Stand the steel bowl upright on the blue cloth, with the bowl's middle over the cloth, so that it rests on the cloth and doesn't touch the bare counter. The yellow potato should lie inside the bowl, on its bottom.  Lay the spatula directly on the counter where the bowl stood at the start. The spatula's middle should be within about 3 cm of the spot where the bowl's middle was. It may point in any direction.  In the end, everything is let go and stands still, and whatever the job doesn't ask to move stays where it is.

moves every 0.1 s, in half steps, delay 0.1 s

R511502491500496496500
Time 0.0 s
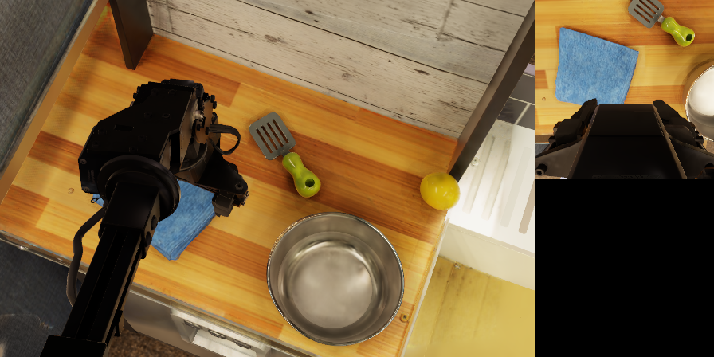C570 R481671309502600504409500542050

R526502481503496492500
R545508461494488481486
R562516447489480473486
R560520448491480475488
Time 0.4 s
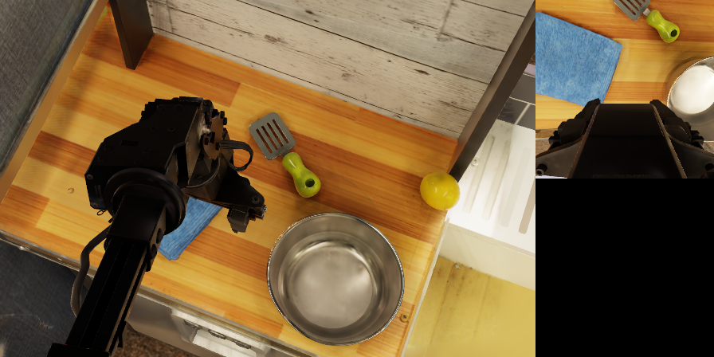C570 R486673304511599498406511532041

R554522452490486477495
R536524468493492487500
R518528484496498498500
R511518493
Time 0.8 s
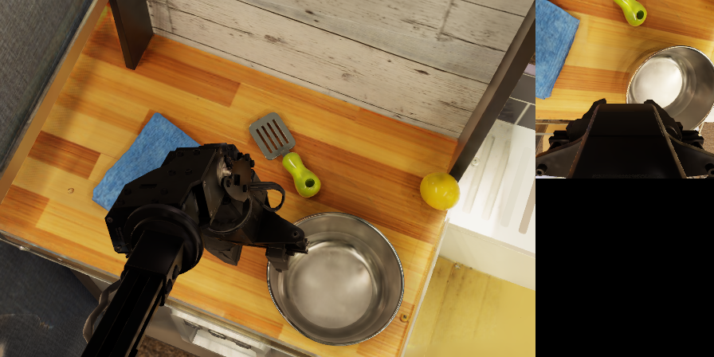C570 R495677297524597494405524521033

R507508495
R504502496
R504500496
R504500498
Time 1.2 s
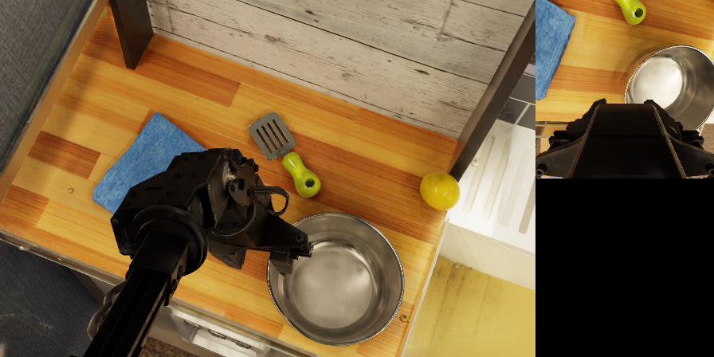C570 R495678296524597493405525521033

R504500498
hold
hold
hold
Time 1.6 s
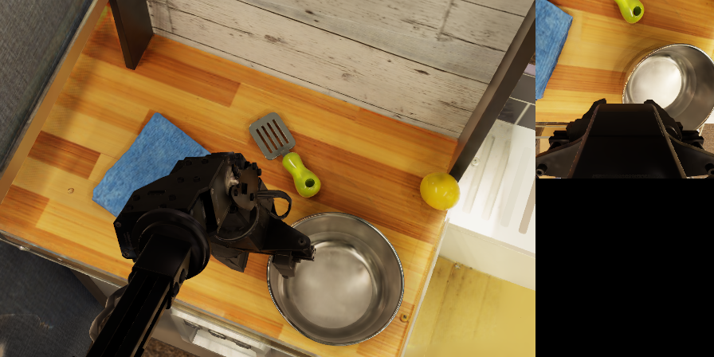C570 R496679296524597493406525521033

hold
R502512500502502500500
R506522501
R506530499
R506536497
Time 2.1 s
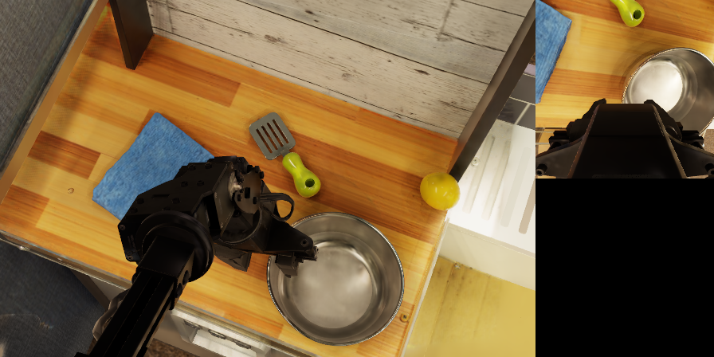C570 R497681297524597496405525521033

R506530497
R506524497
R504518498
R502514496
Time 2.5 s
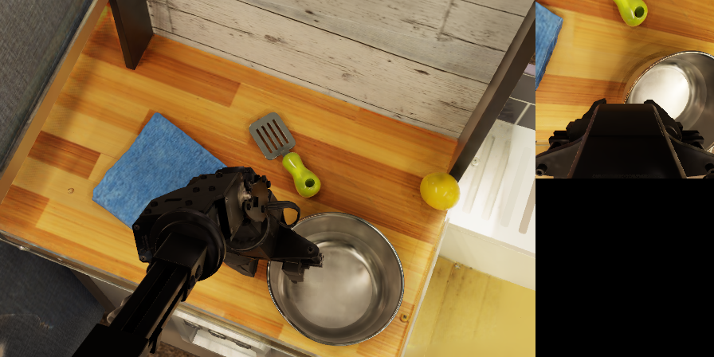C570 R498687296524597495405525521033

R500508496500502500467
R500504498500502500467
R500502500500502500482
hold
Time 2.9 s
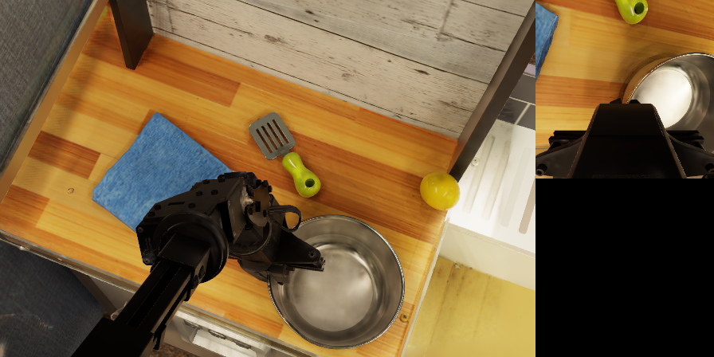C570 R498688296524597495406525522005

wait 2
R493484507502500500496
R486468515504498500496
R461466528
R438470537
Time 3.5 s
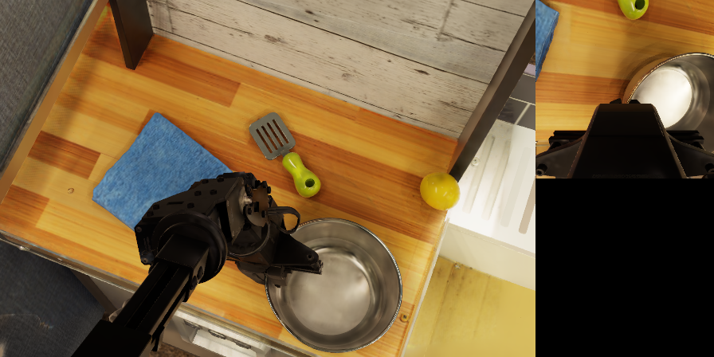C570 R497687296524597493406524523005

R407474556500492500496
R388476566498488502496
R379476571498484502496
R380480567498486500496
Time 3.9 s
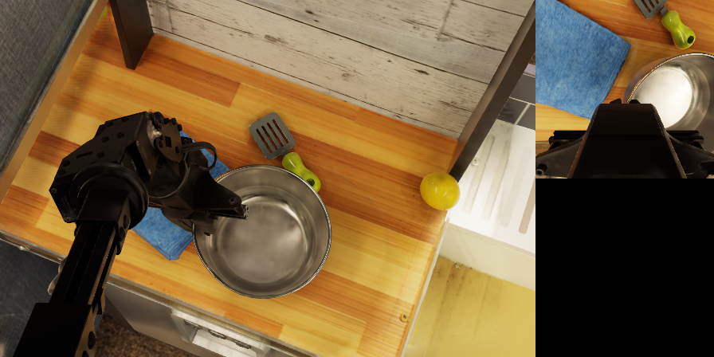C570 R480681308524597496405524521005

R397492555498488500496
R417504543498490502496
R453516523498494500496
R479522512
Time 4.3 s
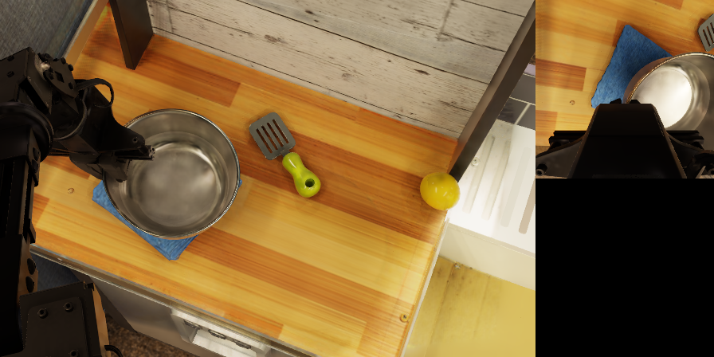C570 R462680318524597497404524515005

R491514505
R496502502
R496496504
R496496504
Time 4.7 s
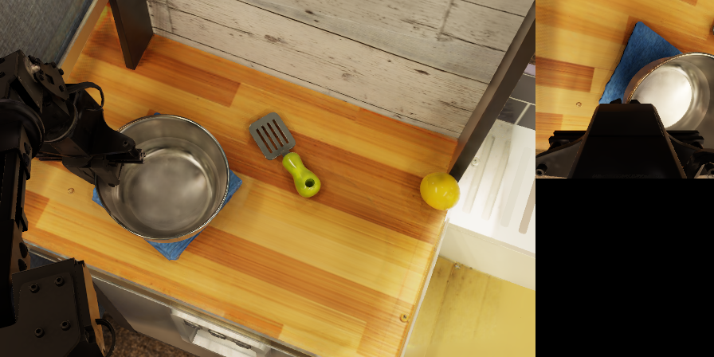C570 R461683318525597494404526514005

R496496504
R496496504
R498496504
R498496504
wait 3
R502510502502498500496
R501518506
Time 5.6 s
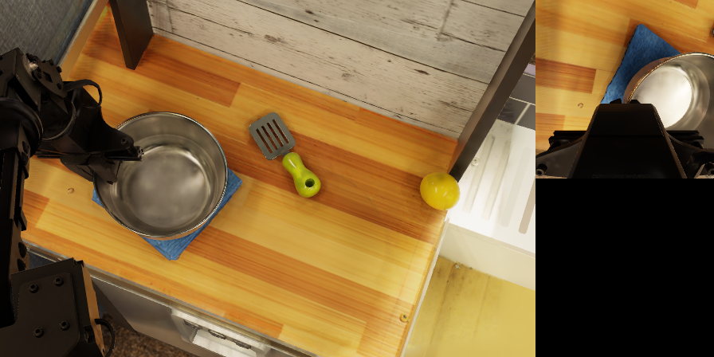C570 R460683319524597496404525514005

R504520498
R505522491496500498496
R505512492498502498525
R505508494498500498525
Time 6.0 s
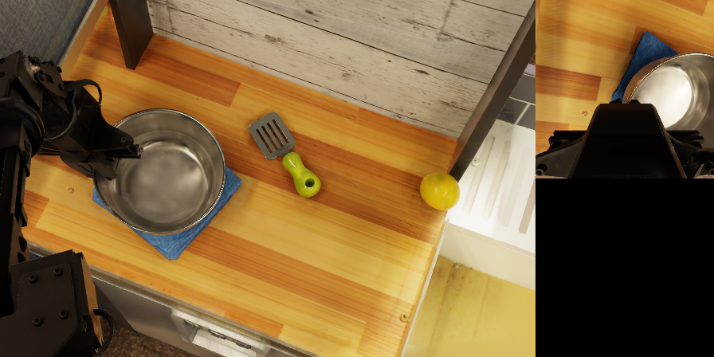C570 R460685320524597498404524515008

R504506496498500498517
R504504496
R504504496
R504504496
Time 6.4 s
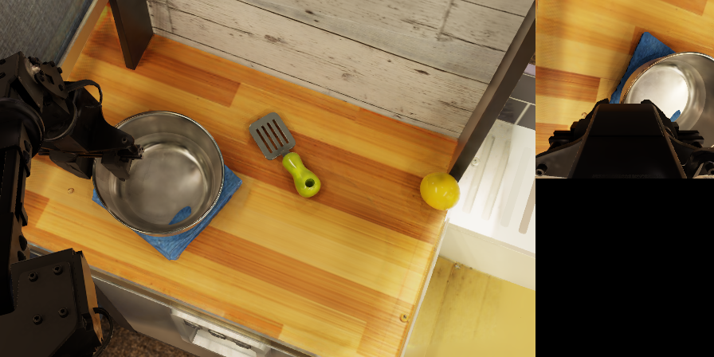C570 R460685320524597498404524515028

R502504496
R502504496
hold
hold
R494476503502498502500
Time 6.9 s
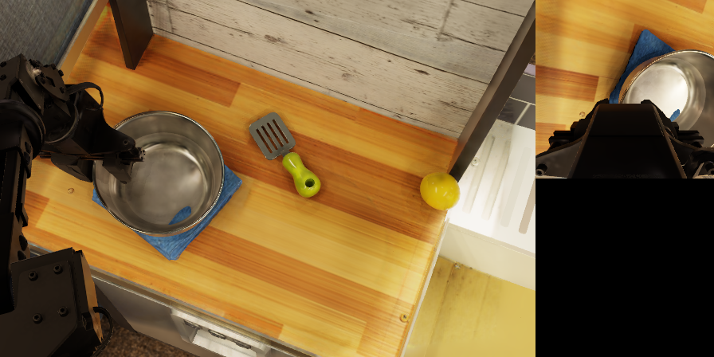C570 R460685320525597497404525515028

R485450508504498504500
R495430508508502503500
R506420501510504503500
R543436493512502501500
R574456484514502502500
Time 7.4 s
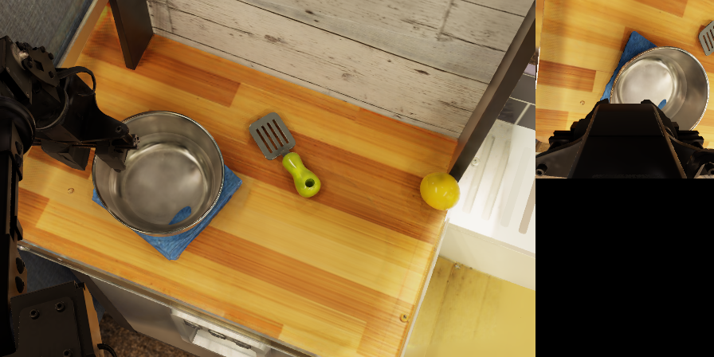C570 R461675320525597500404524515028

R611476480522506502500
R633492477528508503500
R642502473530512503514
R642506471532516506514
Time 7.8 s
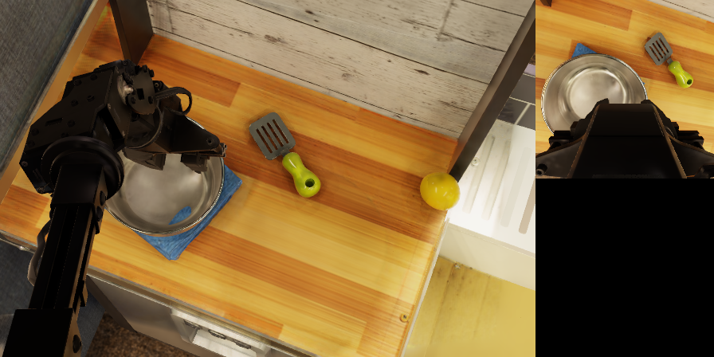C570 R482672317522596516404519518031

R642516469529516509516
R645522466525516509509
R650518470526518505505
R654514473526518505500
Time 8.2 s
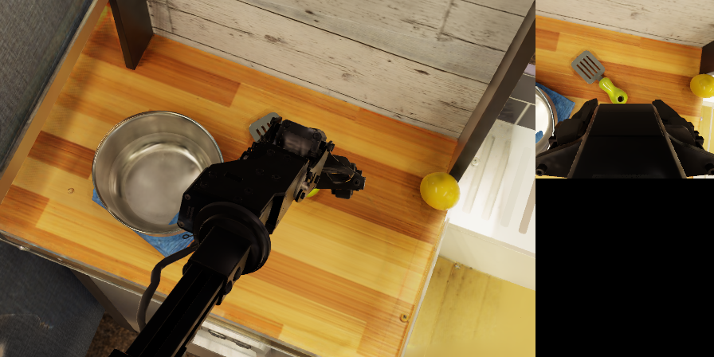C570 R508674313518591537403509524049

R635522479520514504500
R619526483514514502500
R573530492508510503500
R538528502504506502500
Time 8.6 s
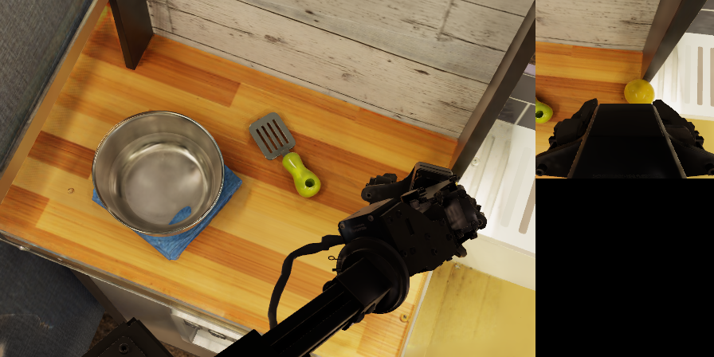C570 R531680310517587546405503530049

R515514506
R506504505
R504496504
R504494504
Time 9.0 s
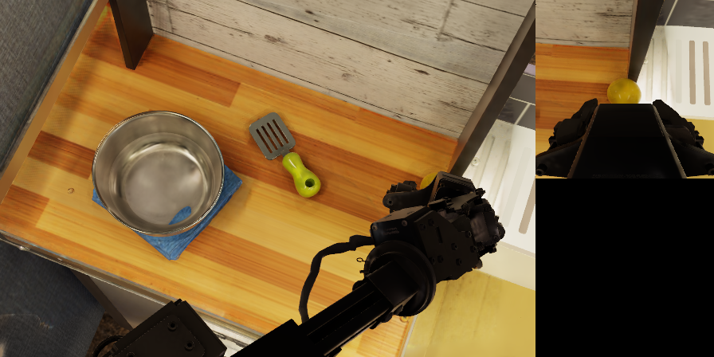C570 R535683310517587546405501532049

R504494504
R504494504
R502496504
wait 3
R499508510500498500500
R496520520500496502500
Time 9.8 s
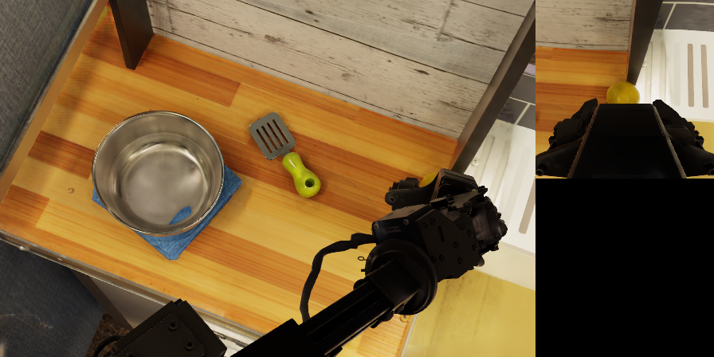C570 R535683310517587547405502533049

R500526522
R500530522
R500526516
R499522512
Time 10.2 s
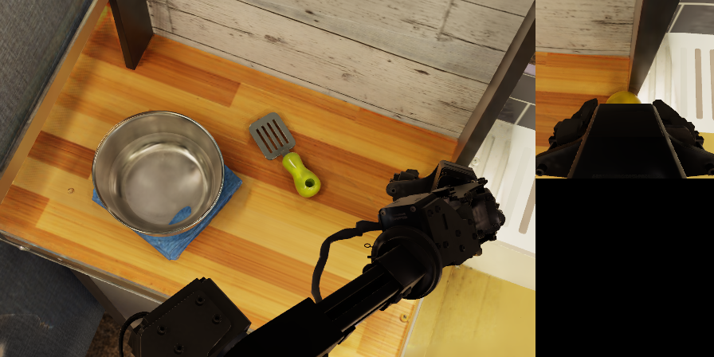C570 R536687314517587547405501532049

R501516510
R501512508
R498506504502500500460
R498504502500498500460
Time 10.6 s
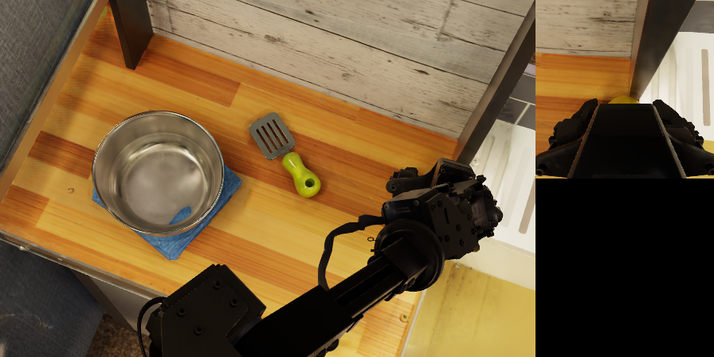C570 R536690315517586547405501532042

R498504500498498500465
R496504500500500500470
R496504500500500500470
R498502500498498500470
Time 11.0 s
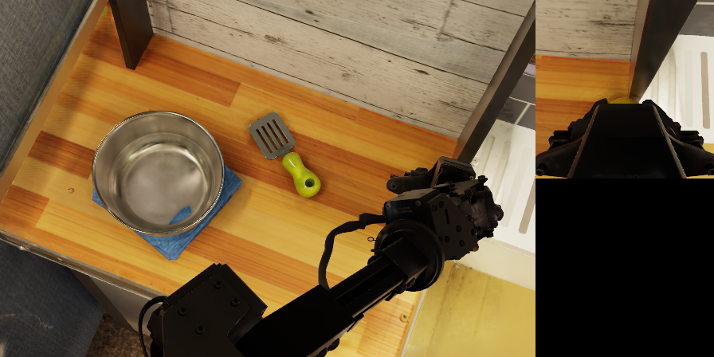C570 R537689316517586548405501532031

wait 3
R493484487500500502490
R489466473500502502490
R486446462496502502490
R479424457496498502490
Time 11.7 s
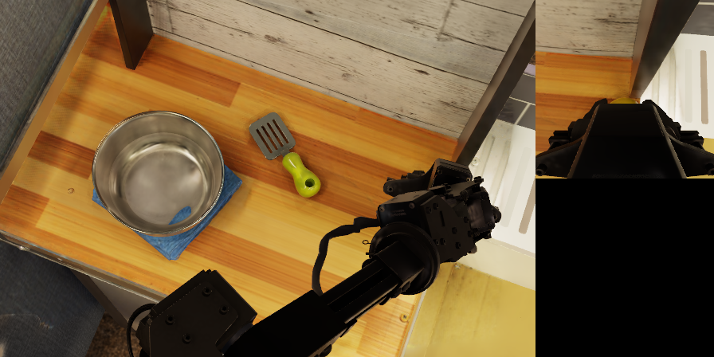C570 R535687314517587547405502530031

R453426473490494497490
R423438483484492498490
R387458506476482501490
R365472521472476503490
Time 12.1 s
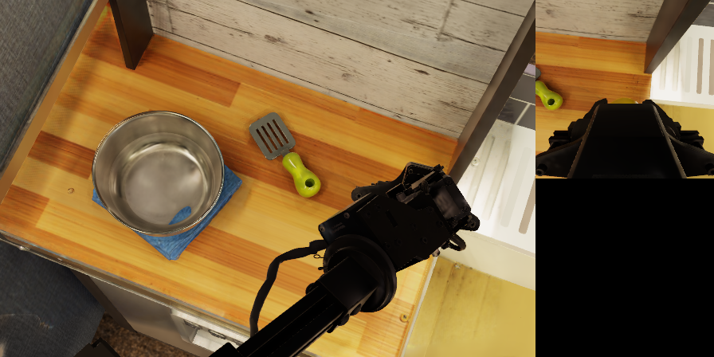C570 R524675308515591538404504528031

R358486533467472504490
R361496539465470504490
R359502541469470507490
R359502539473474507490
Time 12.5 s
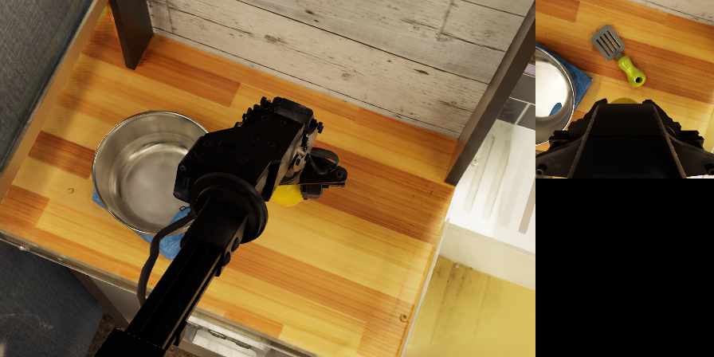C570 R497673313506598516401505511031

R376514529477478508490
R395518525483484506490
R437528509487492505490
R470536501494494501490
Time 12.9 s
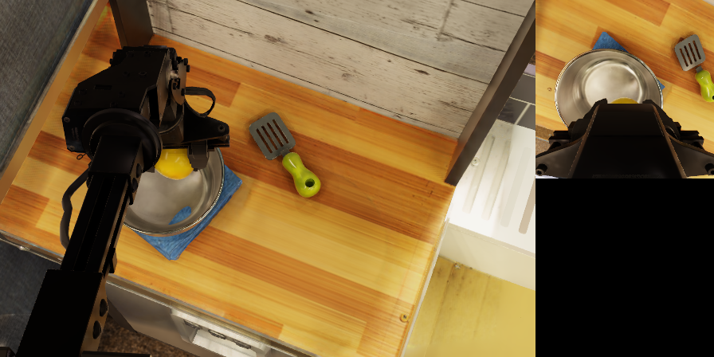C570 R475675318502600503400502498031

R488524499
R498508500
hold
hold
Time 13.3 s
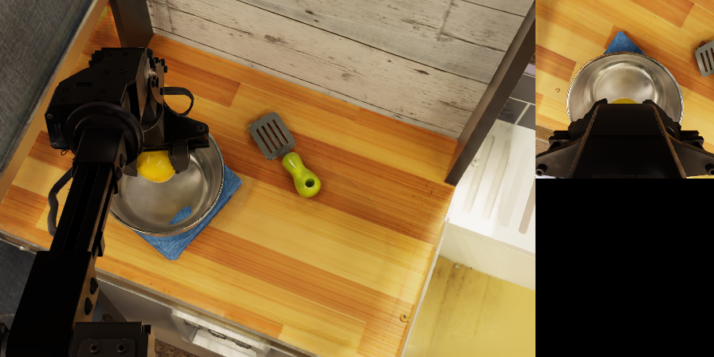C570 R472678319501600501400501495031

R502512498500504502490
R502526496
R503536492
R502536496
R500530498
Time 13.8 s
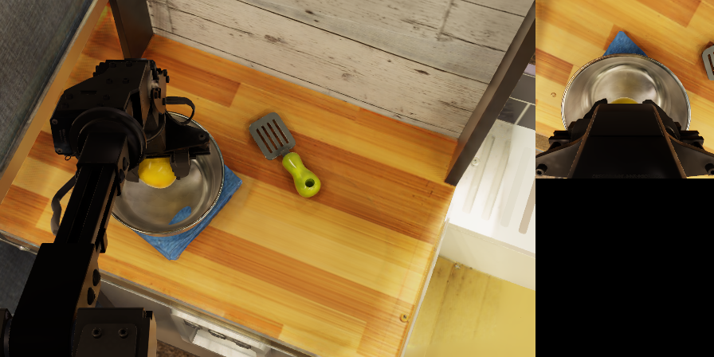C570 R472683319501600501400501495031

R500526496
R500518496
R500512498
R502506498500504502514
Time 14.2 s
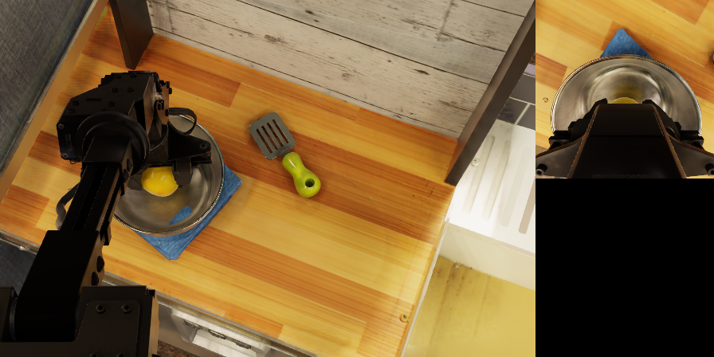C570 R472687318501600501400501495031

R500504498500504502514
R502504498500502500511
hold
hold
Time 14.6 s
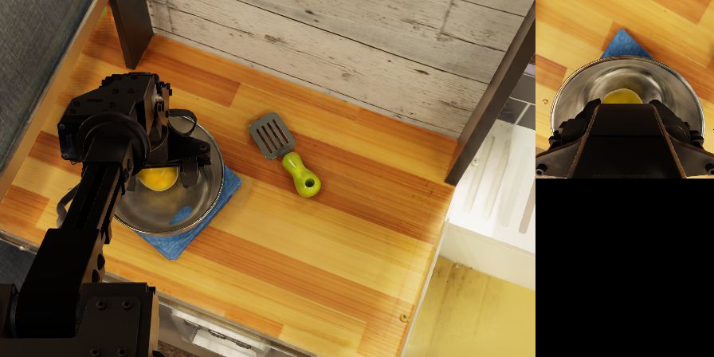C570 R471688319500600501400500496043

hold
R504476502502500500500
R505452507504498500500
R519432506504488500500
R536420502502478500500
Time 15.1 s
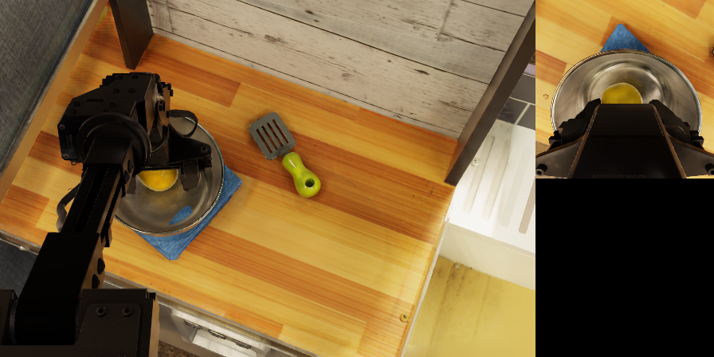C570 R472685317500600499400500494043

R570438506500472500500
R598464503498464500500
R618492503500466500500
R624510506502466500500
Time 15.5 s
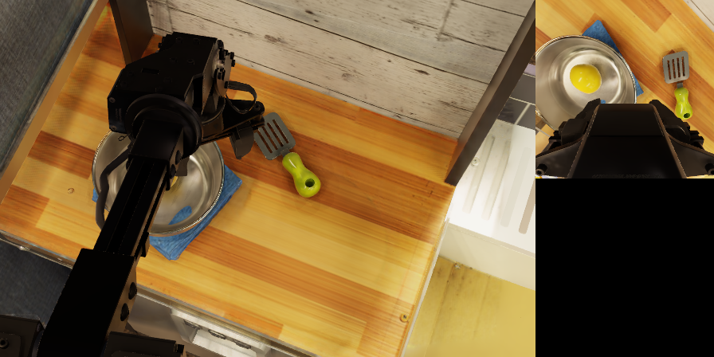C570 R487674319501600501406501467043

R597538501498476500500
R566556499498484500500
R530554497498490502500
R509544495
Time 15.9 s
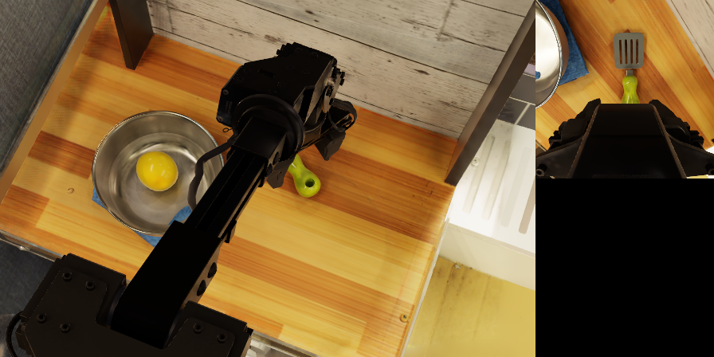C570 R503681319500600499413500451043

R500522496
R500506500
hold
hold
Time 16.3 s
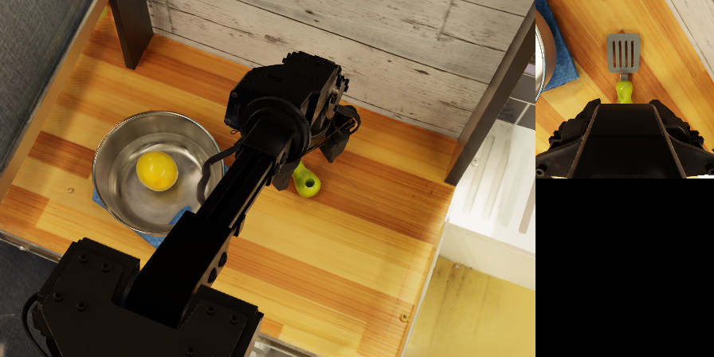C570 R504685320500600500413501450043

R498510500498496500500
R498520498
R500528498
R500530498
R500524498
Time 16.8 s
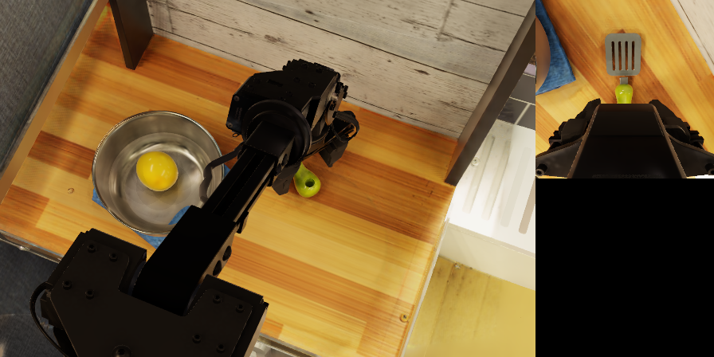C570 R504689320500600500414501449043

R500520498
R500514498
R500510498
R500506498498498500460
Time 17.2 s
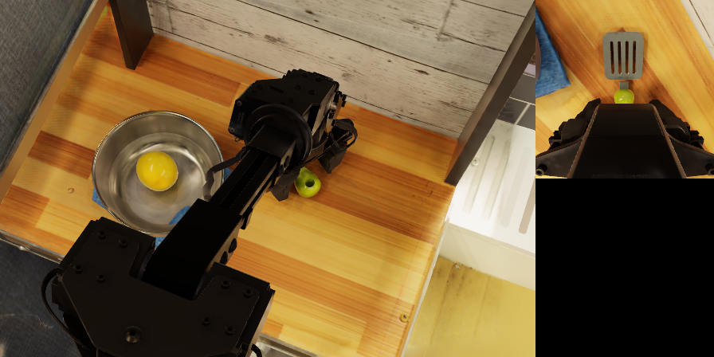C570 R504692320500600500414500449043

R498504498498498500460
R500502500500498500472
R500500500500498500480
R500500500500500498480
